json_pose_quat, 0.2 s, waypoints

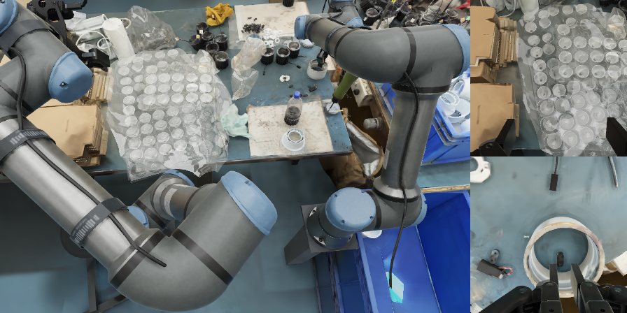R 694 -427 68, -1 0 -100, 79 -62 -1, 15. L 373 363 430, 49 0 -87, 0 -100 0, 88. Camera -194 24 961, 46 -3 -89, -9 -100 -1
{"right": {"position": [0.694, -0.427, 0.068], "rotation": [0.002, -0.899, -0.437, 0.005], "gripper": 0.015}, "left": {"position": [0.373, 0.363, 0.430], "rotation": [0.001, 0.968, 0.002, 0.253], "gripper": 0.088}}

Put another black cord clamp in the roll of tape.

{"right": {"position": [0.694, -0.427, 0.072], "rotation": [0.001, -0.899, -0.437, 0.002]}}
